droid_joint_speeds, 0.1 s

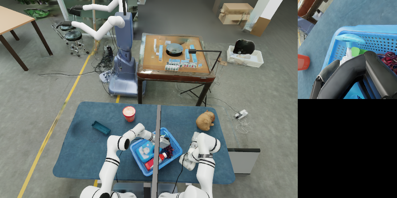R joints 77 -71 -13 -117 19 90 -23, 411 -347 153, 21 9 -97, 85 -50 14, 66, tips 0 80 137, -11 135 157, -15 76 85, -31 80 76, -49 80 72. L joints -103 -97 14 -41 135 46 12, 451 -110 118, 72 -2 -69, -52 -67 -53, 31, tips 3 93 120, 21 124 141, 24 82 98, 35 81 74, 51 81 66. Camera -63 19 1266, 62 -1 -79, 1 -100 3

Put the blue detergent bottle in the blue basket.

[0.00, 0.00, 0.00, 0.00, 0.00, 0.00, 0.00, 0.30, 0.000, 0.000, 0.000, 0.000, 0.000, 0.000, 0.000, 0.000, 0.000, 0.000, 0.000, 0.000, 0.000, 0.000, 0.000, 0.03, -0.17, 0.06, 0.30, 0.06, 0.14, -0.06, 1.00, 0.000, 0.000, 0.000, 0.000, 0.000, 0.000, 0.000, 0.000, 0.000, 0.000, 0.000, 0.000, 0.000, 0.000, 0.000]
